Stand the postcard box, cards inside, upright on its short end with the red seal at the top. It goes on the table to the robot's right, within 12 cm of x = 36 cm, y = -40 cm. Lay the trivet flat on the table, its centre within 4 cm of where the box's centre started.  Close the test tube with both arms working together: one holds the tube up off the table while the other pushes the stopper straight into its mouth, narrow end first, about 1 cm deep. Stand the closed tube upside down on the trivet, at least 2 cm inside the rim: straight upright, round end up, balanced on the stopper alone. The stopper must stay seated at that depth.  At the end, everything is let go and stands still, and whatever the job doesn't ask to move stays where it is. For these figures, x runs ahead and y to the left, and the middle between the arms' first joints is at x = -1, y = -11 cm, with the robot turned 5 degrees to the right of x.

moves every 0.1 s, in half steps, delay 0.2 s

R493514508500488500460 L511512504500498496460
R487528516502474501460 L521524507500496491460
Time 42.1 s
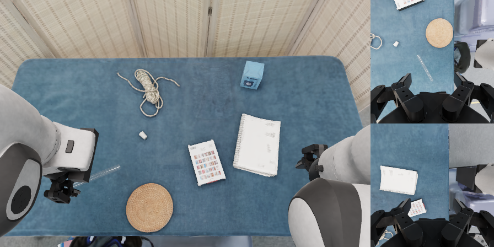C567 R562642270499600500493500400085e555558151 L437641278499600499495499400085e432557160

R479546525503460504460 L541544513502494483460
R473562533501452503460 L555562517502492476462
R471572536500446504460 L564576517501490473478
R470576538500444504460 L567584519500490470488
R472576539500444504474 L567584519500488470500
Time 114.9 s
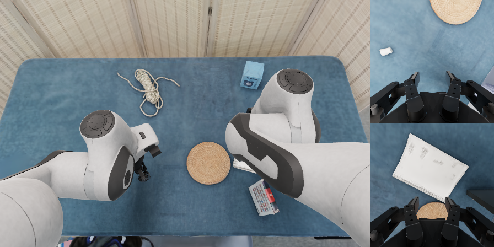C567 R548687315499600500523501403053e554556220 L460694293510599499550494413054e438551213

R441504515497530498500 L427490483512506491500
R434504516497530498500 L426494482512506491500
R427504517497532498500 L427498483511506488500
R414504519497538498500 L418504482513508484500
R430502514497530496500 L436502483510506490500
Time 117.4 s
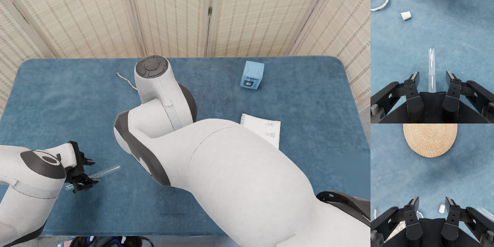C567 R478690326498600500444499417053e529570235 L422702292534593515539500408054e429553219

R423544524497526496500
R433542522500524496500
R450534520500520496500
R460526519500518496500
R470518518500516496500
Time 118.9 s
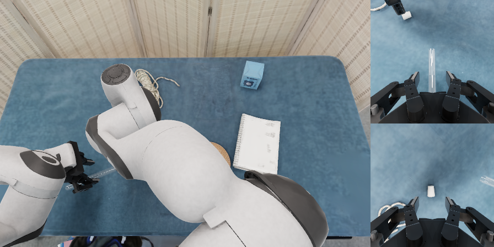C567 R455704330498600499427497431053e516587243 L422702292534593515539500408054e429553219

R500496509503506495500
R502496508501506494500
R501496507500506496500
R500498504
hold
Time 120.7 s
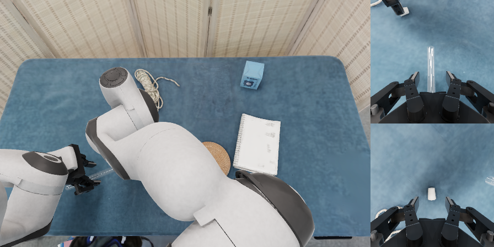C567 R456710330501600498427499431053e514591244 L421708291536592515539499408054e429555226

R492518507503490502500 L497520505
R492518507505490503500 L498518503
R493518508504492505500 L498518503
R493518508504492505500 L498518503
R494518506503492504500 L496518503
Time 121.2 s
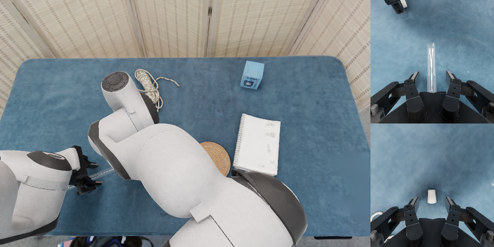C567 R456713330501600498428500430053e513593244 L421712291536592514539499408054e429557231

R494514506503492504500 L496514503
R494510506503492504500 L496508503
R493506508503492504500 L496504503
R493504508503492504500 L498502503
R493502508503492504500
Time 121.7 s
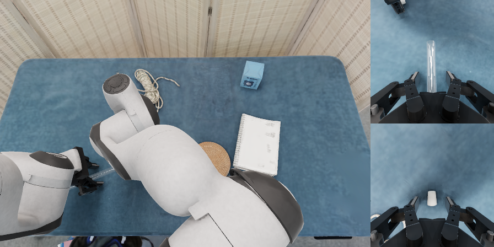C567 R456715330502600498429500430053e513594245 L421714291536592514538499408054e429558233

R495502504503494504500
R498502503
hold
hold
hold
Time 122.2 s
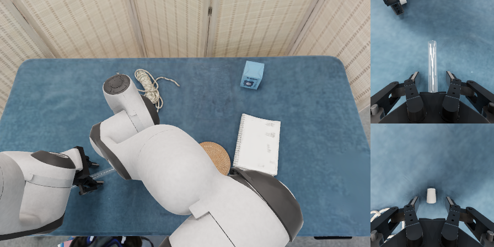C567 R455716331499600499431499428053e513594245 L421715292534593515539500408054e429558233

hold
hold
hold
hold
hold
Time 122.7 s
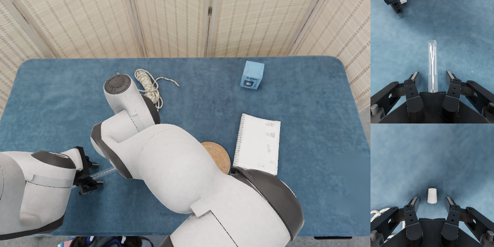C567 R455716331500600499431499427053e513594246 L421715292534593515539500408054e429559234

R501500498501500498460 L499498497500500500460
R501500498501500498460 L499498497500500500460
R501500498500500500460 L499498497500500500460
R501500498500502500464 L499498497500500500465
R501500498500502500480 L499498497500500500481
R501500498500502500482 L501498498500500500481
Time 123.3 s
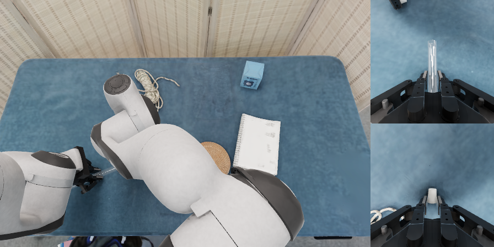C567 R455716331500600500431500427019e513594246 L421715292534593515539500408019e429559234

R501500498500502500482 L501498498500500500481
R501500498500502500482
R501500498
R501500498
R501500498
R501500498
R499500497
R500500496
R500500496
R500498496
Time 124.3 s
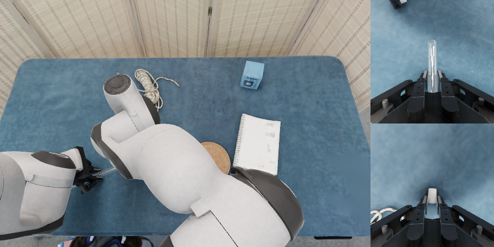C567 R455716331500600500431500428018e513594246 L421715292534593515539500408019e429558233

R500498496
R500500496
R500500496
R500500496
R500500496
R499500497
R501500498
hold
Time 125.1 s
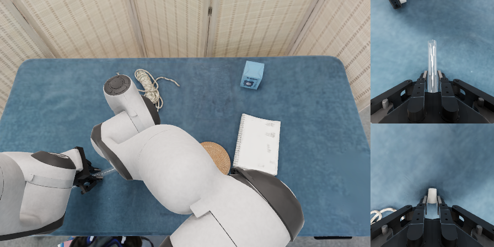C567 R455716331500600500431500428018e513594245 L421715292534593515539500408019e429558232

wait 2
R501476498 L499482502
R501452498 L499464502
R501428498 L500444500
R501410503 L503426499497498498490
R502426505500452500490 L512414495490494494490
R503450504500406500490 L521408491484492491490
R504476505500366500490 L528414486476490489490
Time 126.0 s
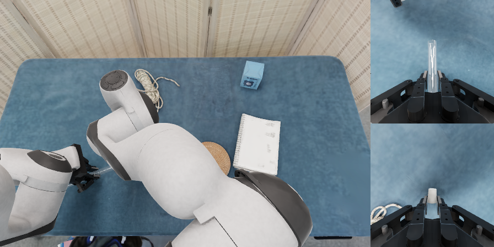C567 R455708330500600499432499427018e514591244 L420708292533593514538500408019e429556227

R505492507500350500490 L532424483473488487490
R508496511500344500490 L533440482468486487490
R507492516502342501490 L531454481468486487490
R506490517502340501490 L531466485467486486490
R504490518502340501490 L530472487467488486490
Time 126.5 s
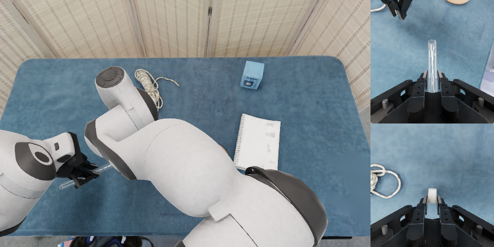C567 R454705329500600499518499402018e519588245 L427693289540592502544483412019e429551213

R504490518502340501490 L529480489467488486490
R503492520502342501490 L526484489467488486490
R505492521502342501490 L526492489465488485490
R504494523502342501490 L525500491465488485490
R504496525502342501490 L524506493463488484490
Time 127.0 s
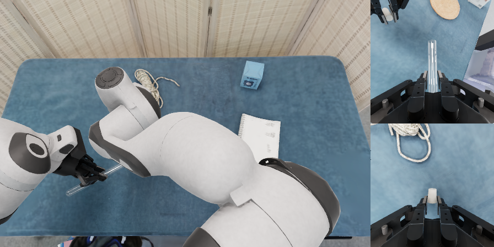C567 R455704328501600499594499465018e524588248 L435688286550586489547463420019e429551212

R503498527501342503490e545526539 L525512496464488482490
R503498527501342503490e545528539 L529512498465488481490
R502498529501342503490 L531512501466486479490
R509488525504376505490 L533512502466486479490
R514476519505410507490 L533510502467486477490
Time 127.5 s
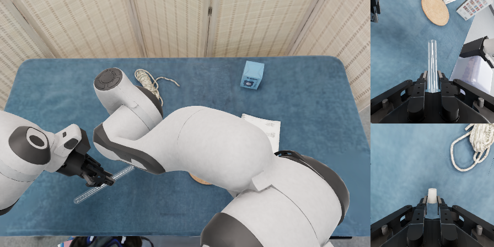C567 R455704327501600499578500562018e530588252 L442687282560577478546444431019e428552216

R521466512507432508490 L530510503470486479490
R527458506510440510490 L525508505472486480490
R533452502513442509490 L514508508480490487490
R538448498515442510490 L505508512486492492490
R542448494516444509490 L498506515489494496490
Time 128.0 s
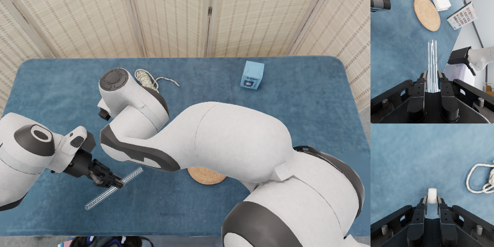C567 R456702325497600499543502590018e536587253 L449688279569567472543431441019e428554223

R542450494517444510490 L496504516490496497490
R543452492517444510490 L496502516491496495490
R544456490517444510490 L497504514493496496490
R544458490517444510490 L495506513495496497490
R546460491518444508490 L498508508
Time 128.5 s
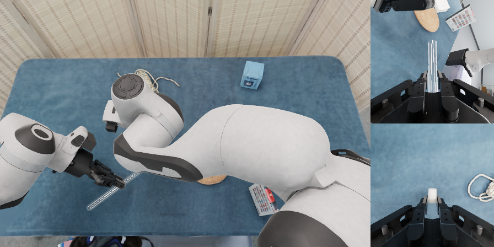C567 R462696319490599503507498600018e546578249 L449687280571564471542428445019e428555225

R547462489520444509490 L500504504
R545462488521444507490
R546464487521444507490
R549464486521444507490 L501496498
R550466484523444508490 L501496498
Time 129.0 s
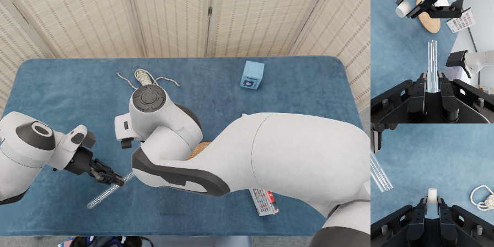C567 R468694312484599505474491596018e555572244 L449689281572563470542427447019e427556228

R553466483525444509490 L501496498
R543470480524450506490 L501496498
R531472481522458505490 L501496498
R518472487519468503490 L501496498
R501472498517478502490 L501496498
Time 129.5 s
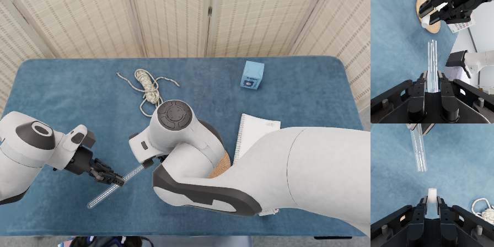C567 R476692303477597506447482583018e562567239 L449689281572563470542427447019e427556228

R492470510515486502490 L501496498
R488470518515490502490 L501496498
R486470522512494502490 L501496498
R488472525512494502490 L500498496
R485472526512496502490 L500500496
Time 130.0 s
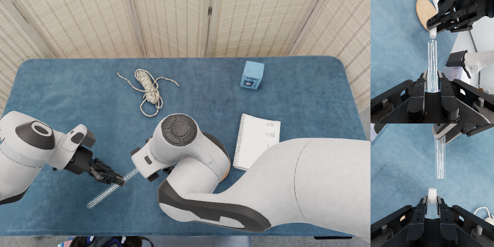C567 R475692298476597507441480578018e563565236 L449688282572563470542427446019e427556228

R484472525512496502490 L501500494
R485472526511498501490 L500502496
R489472528511498501490
R493472533511500501490
R497472535511500501490
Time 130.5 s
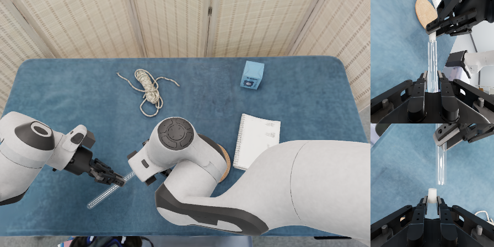C567 R473692296476597506440480577018e563565236 L449688281572563470542427446019e427556227

R497472535511500501490
R497472535511500501490
R498474533511500501490
R499480527506502501490
R498488515
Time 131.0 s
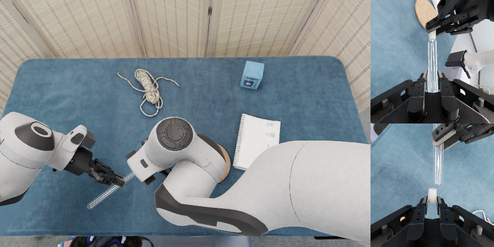C567 R472690298476597509439477576018e562564235 L449688281572563470542427446019e427556227

R499496506
hold
R499504497
R499506497
R499506497
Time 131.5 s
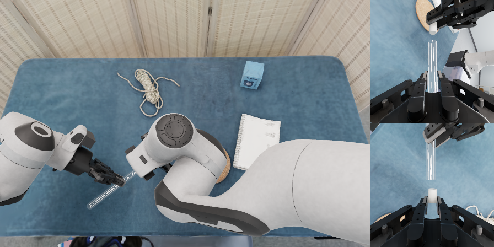C567 R473688301476596512440475576018e562564235 L449688281572563471542427446019e427556227

R499506497
R499506497
R499506497
R497504496
R497504496
R497504498
R497502498
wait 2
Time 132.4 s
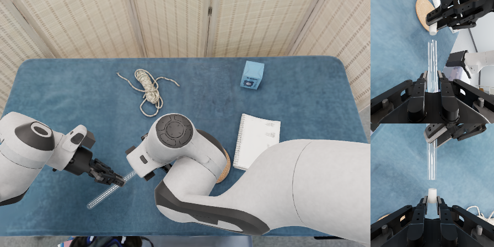C567 R473689300476596511440476576018e562564235 L449688281572563471542427446019e427556227

hold
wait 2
R497500501499494502490
R495502497498490503490
R493504496498492503490
R491504495498492503490
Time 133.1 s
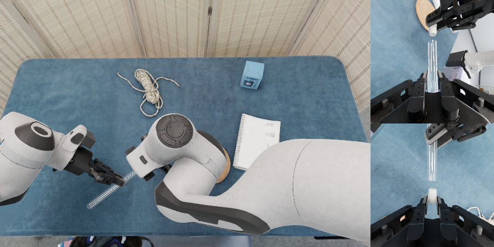C567 R472689300475596510440476576018e563564235 L449688281572563471542427446019e427556227

R491504495499492502490
R491502495499494502490
R491502495500494500490
R491502495
R493502496
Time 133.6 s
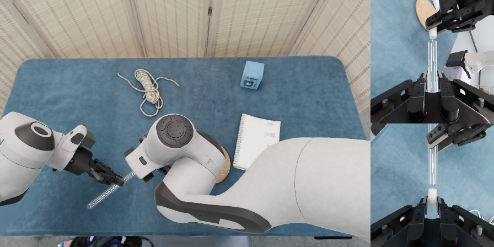C567 R471689298473596509439476576018e564565236 L449688281572563471542427446019e427556227

R495502497
R495502497
R497502498
R497502498
hold
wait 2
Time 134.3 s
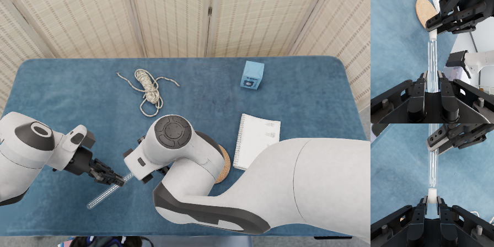C567 R470689298473596509438476575018e563565236 L449688281572563471542427446019e427556227

R501502503
R501502503
hold
hold
hold
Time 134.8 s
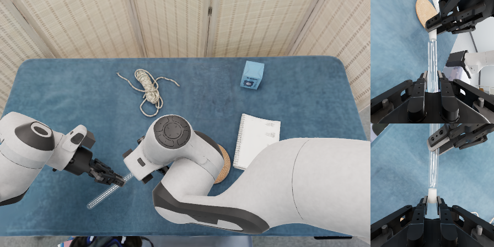C567 R470689298474596509437476574018e563565237 L449688281572563471542427446019e427556227

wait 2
R497500498
R495500497
R494500494
R494500494
R494500494
R494500494
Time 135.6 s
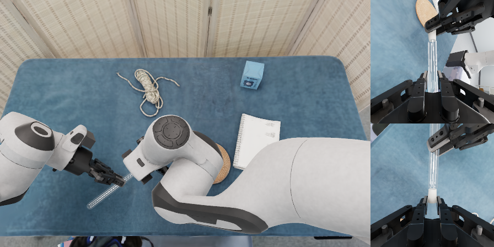C567 R469690298474596509437476574018e563566237 L449688281572563471542427446019e427556227

R494498494
R492498493
R490498492
R490498492
R488498489
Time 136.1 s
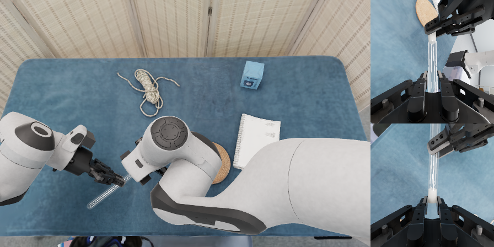C567 R468690297474596508436476573018e562566237 L449688281572563471542427446019e427556227

R486498488
R484498487
R485498485
R484498484
R484498484
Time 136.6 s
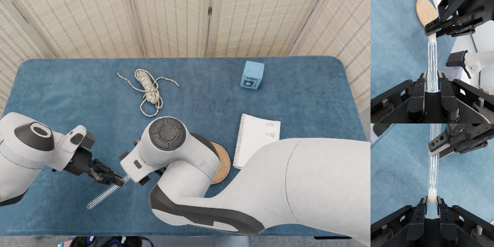C567 R468690297474596508436476573018e562566237 L448688281572563471543427447019e427556227

R485498485
R485498485
R485496485 L503498502
R485496485 L503498502
R485496485 L503498502
R487496486 L504498500
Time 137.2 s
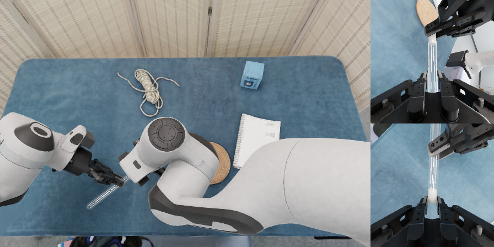C567 R467690296474596508436476573018e561566237 L448689281572564471543427447019e427556227

R491496488 L504498500
R495496493 L503498502
R495496493 L505496503
R495496493501500503534 L505496503
R495496493501500503534 L505496503
